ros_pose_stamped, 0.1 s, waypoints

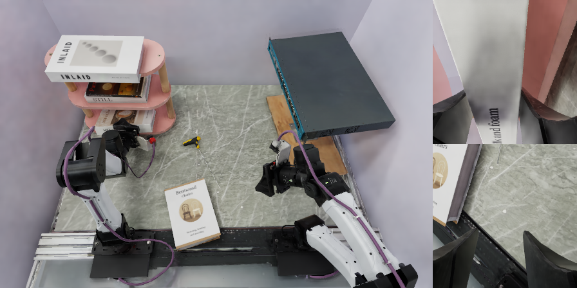R 157 -168 163, 41 63 -66, 54 -75 -38, 53. L 447 357 88, 95 -11 -30, -30 1 -95, 48. Camera -179 8 966, 52 -2 -85, -2 -100 2
right_pose: {position: {x: 0.1565, y: -0.1680, z: 0.1627}, orientation: {x: -0.887, y: -0.212, z: -0.297, w: 0.285}}
right_gripper: {position: 0.0527}
left_pose: {position: {x: 0.4468, y: 0.3571, z: 0.0881}, orientation: {x: -0.544, y: 0.596, z: -0.446, w: 0.388}}
left_gripper: {position: 0.0480}

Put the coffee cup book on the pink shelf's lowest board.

right_pose: {position: {x: 0.1564, y: -0.1679, z: 0.1627}, orientation: {x: -0.887, y: -0.212, z: -0.300, w: 0.280}}
right_gripper: {position: 0.0518}
left_pose: {position: {x: 0.4448, y: 0.3573, z: 0.0744}, orientation: {x: -0.528, y: 0.603, z: -0.459, w: 0.384}}
left_gripper: {position: 0.0788}
